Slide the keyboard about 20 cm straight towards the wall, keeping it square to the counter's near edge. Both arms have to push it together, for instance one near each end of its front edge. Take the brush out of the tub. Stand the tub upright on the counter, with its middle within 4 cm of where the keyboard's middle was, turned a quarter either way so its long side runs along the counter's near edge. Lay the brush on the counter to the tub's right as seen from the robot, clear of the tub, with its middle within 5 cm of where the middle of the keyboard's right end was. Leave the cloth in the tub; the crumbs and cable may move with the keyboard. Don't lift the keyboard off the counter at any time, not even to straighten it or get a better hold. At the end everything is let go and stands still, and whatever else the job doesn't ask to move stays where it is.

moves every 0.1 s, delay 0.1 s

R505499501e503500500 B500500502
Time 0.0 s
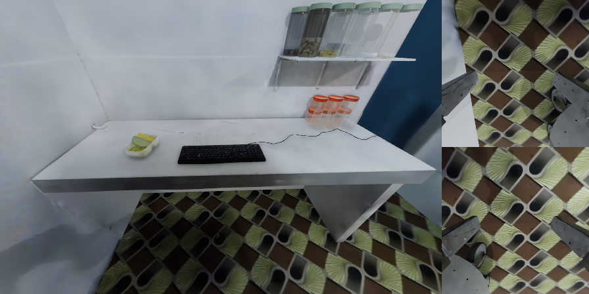C536 R608751273498598522600502501084e616644180 L387750250501597524600499501084e383635161 E500535

R521494507502501499500e512499501
R541488512503501498500e526497501 L500502498
R560480517504501497500e539494502
R575470522505501496500e550490503
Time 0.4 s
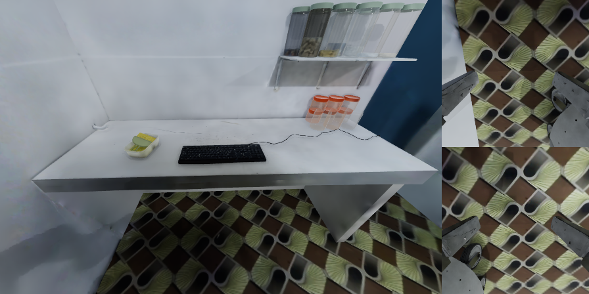C536 R623747276500597524600499500084e627641181 L387750250501597524600499501084e383635161 E500535

R586458528506500496500e561484505
R590444535508498496500e569478507
R588432540509496495500e573469510
R582418547510494495500e577461515
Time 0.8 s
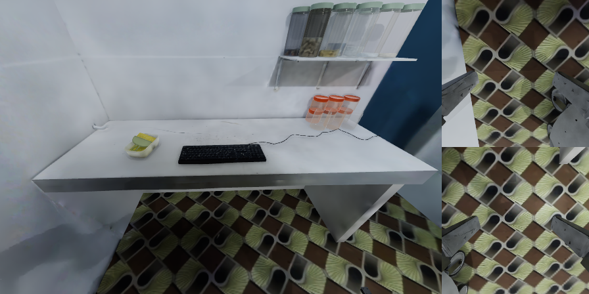C536 R659725290505594534600494503084e653631185 L387750250501597524600499501084e383635161 E500535

R569404553510490495500e577452520
R552395557510486495500e575443525
R531391557509483496500e570435531
R508389555508480497500e563429536
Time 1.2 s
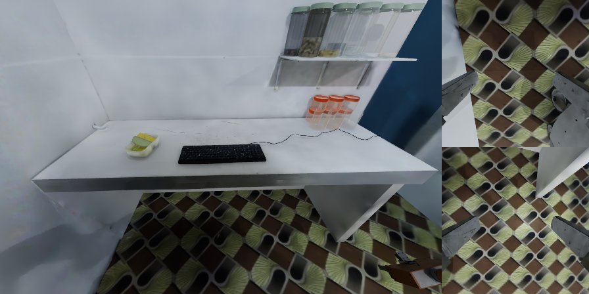C536 R681682313502588548597487521084e684609195 L387750250501597524600499501084e383635161 E500535

R484392551507478497500e553427541
R463397544505475498500e544423547
R445407535503473498500e534424551
R430419523500473499500e523426554
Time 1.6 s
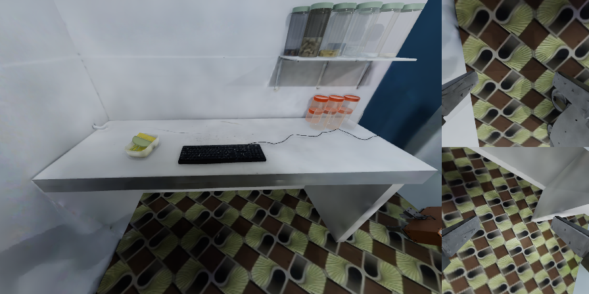C536 R666639332485584552583482553084e703578214 L387750250501597524600499501084e383635161 E500535

R424432512498473499500e513431556
R423444501497473499500e505437554
R424456491495475499500e498444551
R431466485494478499500e493454546
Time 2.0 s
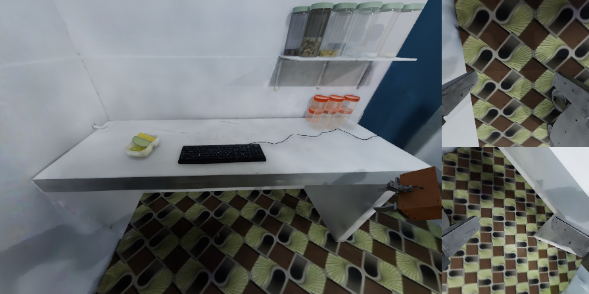C536 R634615332468587537556486581084e706552235 L387750250501597524600499501084e383635161 E500535

R441474482495480500500e490462540
R453484482495484500500e490472531
R467488486497489499500e491479523
R480492492499494500500e495489513
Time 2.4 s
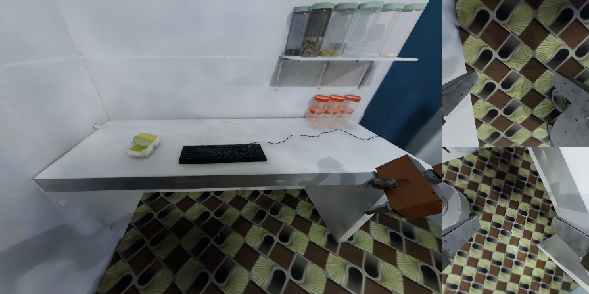C535 R612602331462590522535492593084e701533255 L385745258501597524600499501084e381630169 E500535

R492496497e498496505
R498497501
R499497502
R499498501
